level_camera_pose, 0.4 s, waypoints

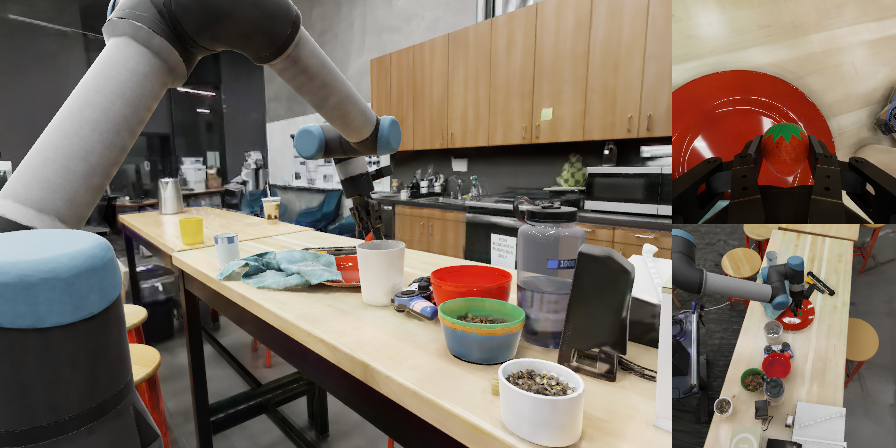R 82 188 982, 25 96 -10, 35 -18 -92, 38. Camera 291, -1 15 99, 100 5 0
R521547495525596490535482408038

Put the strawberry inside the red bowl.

R521536496526596491535482408000
